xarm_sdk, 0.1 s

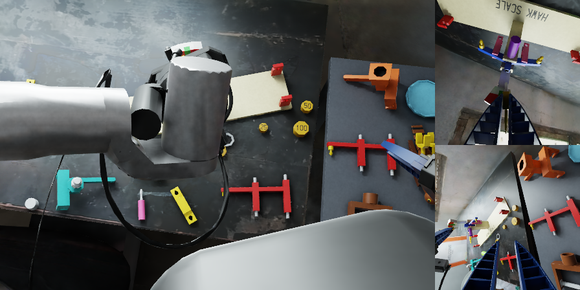R 254 -312 168, 75 35 -57, -34 -53 -78, 24. L 468 -18 198, 63 -4 -78, -17 97 -19, 9. Camera 126 7 869, 28 -7 -96, -23 -97 0
right.set_servo_cartesian([254.0, -312.3, 168.0, -126.1, -15.8, -53.7])
right.set_gripper_position(197)
left.set_servo_cartesian([468.3, -18.3, 197.9, -166.5, 37.0, -161.9])
left.set_gripper_position(75)

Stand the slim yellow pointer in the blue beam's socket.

right.set_servo_cartesian([254.0, -312.3, 168.0, -126.0, -15.7, -53.7])
right.set_gripper_position(198)
left.set_servo_cartesian([471.1, -21.5, 193.6, -170.0, 38.6, -167.1])
left.set_gripper_position(0)
